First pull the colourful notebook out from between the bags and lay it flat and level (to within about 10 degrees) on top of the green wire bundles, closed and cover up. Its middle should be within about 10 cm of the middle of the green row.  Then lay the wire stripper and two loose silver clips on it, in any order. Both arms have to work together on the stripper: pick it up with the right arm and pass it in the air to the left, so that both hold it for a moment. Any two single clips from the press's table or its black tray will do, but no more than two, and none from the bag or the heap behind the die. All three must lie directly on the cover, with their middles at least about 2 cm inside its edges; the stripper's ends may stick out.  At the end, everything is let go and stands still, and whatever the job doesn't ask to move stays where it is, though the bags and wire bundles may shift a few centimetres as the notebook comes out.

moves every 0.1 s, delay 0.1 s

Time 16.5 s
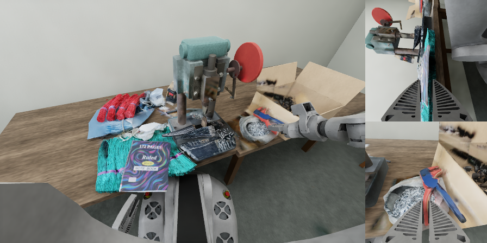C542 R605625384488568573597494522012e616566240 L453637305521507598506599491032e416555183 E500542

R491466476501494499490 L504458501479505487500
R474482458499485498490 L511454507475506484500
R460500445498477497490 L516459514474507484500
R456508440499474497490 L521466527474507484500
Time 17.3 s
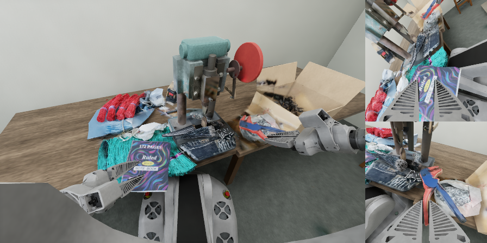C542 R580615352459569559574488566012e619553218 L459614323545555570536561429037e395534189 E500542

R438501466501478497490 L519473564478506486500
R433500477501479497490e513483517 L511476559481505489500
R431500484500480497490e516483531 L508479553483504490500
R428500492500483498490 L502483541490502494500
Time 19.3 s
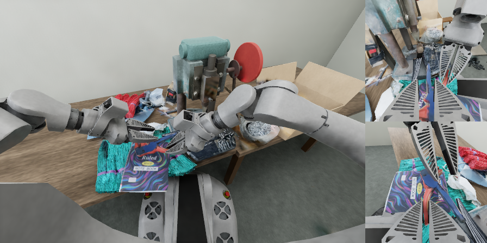C542 R480617341436575515504484599012e600570285 L468603351567563539538516409037e378551240 E500542

R499497502
R499498501
R499498500
hold
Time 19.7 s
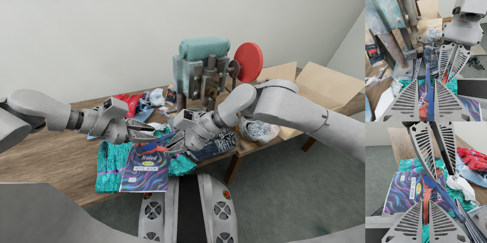C542 R480617342436575516504483598012e600570286 L468603351567563539538516409037e378551240 E500542

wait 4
L505504503
L509509506499500501500
L512512509498501501500
L513513512
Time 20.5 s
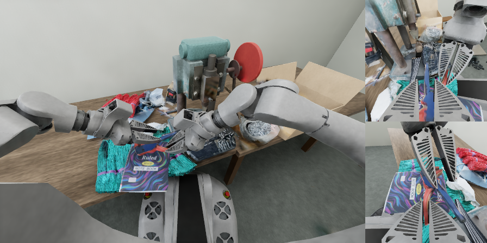C542 R480616342436575515504483598012e600570285 L471607352567564538538515408037e378552243 E500542

L514512514500501500500
L515513513
L511508511
L509505508
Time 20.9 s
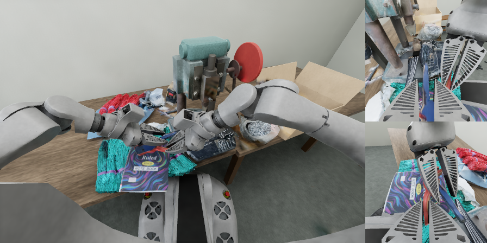C542 R480616342436575515504483598012e600570285 L477613355567565535536513408037e379553251 E500542

L505502504e500500507
L501499503e499498504
L500498501
hold
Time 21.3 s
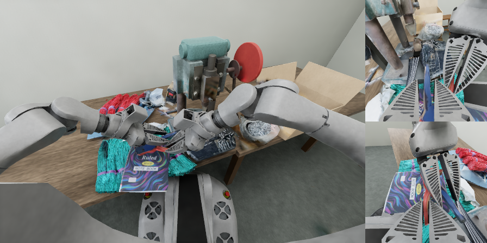C542 R480616342436575515504483598012e600570285 L479615357567565536537513408037e380554253 E500542

L501498500
L501498500
hold
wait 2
L500500500499500500462
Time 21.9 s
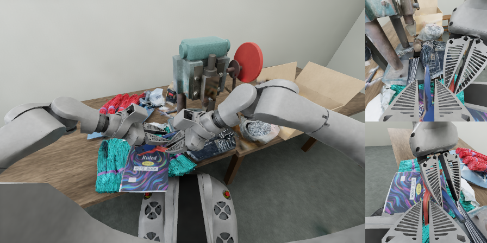C542 R480616342436575515504483598012e600570285 L479614357567565536537514408037e380554253 E500542

L501500500499500500462
L500501501500500501481
L500501500500500501484
L500501500500500500485
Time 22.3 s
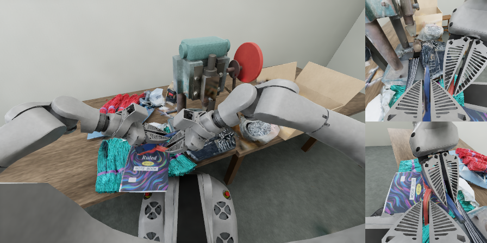C542 R480616342436575516504483598012e600570285 L479614357567565536536514408016e380554253 E500542

L500501500500500500485
hold
hold
R500501500500500500517
R500501500500500500517
R500500500500500500516
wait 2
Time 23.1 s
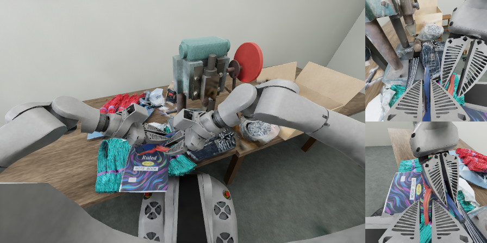C542 R480616342436575515504483598027e600569285 L479614357567565536536514408016e380554253 E500542

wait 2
R506493499
R512486497
R525479496500495498500
R536477496501491496500
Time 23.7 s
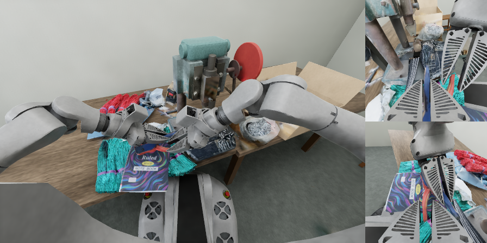C542 R482613342435574516504482598027e602568285 L479614357567565536536514408016e380554253 E500542

R543480507507482493500 L492505501496498503490
R545490511509475490500 L484511502493497506490
R547494517510473489500 L470518506488494510490
R544493518511472490500 L461524508485492512490
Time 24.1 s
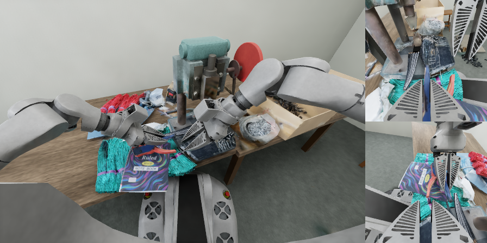C542 R499608341441581502473478594027e612555286 L475619356562571532538508408016e379552257 E500542

R543495517510472490500 L469527511490494509490
R542496516510472490500e500477517 L482528511496497505490
R538497516510472490500e501469520 L492523506
R539494521511472490500 L497514505
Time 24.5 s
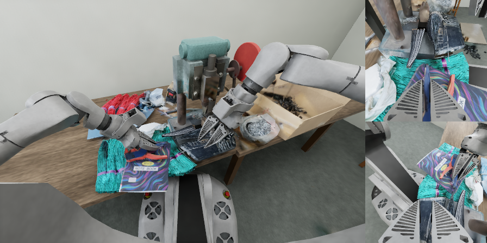C542 R517610344455589491435475572027e613547292 L466631357553581526543500410016e380550265 E500542

R537494524512472491500 L499505503
R535494524512471491500 L499502502
R532498523511471490500e490467523
R530500523511471490500
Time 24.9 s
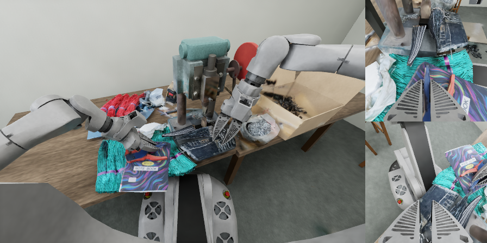C542 R532612349472595487410479537027e612535299 L466634358553581526544501410016e380551265 E500542

R526503523511471491500
R526511518510471490500
R526517516509472490500
R524520516508473491500e488494512
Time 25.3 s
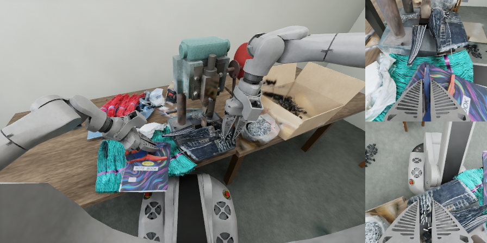C542 R545616357491599494401490496027e607530306 L466634358552581526544501410016e380551265 E500542

R520526514505480494500e491497509
R516523516504487496500
R510520511502495498500
R504517504
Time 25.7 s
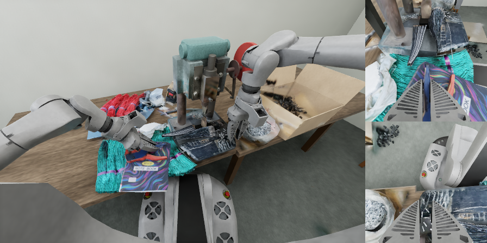C542 R553626364500600501404500472027e604530309 L465634359552581526544501410016e380551265 E500542

R501509502e497496503
R499503500e499493503
R498496505
R497496505
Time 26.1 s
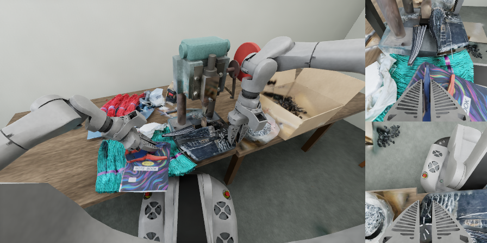C542 R554630363500600499404500471027e603531309 L465634359552581526544501410016e380551265 E500542

R497497503
R498497503
R499498502
hold
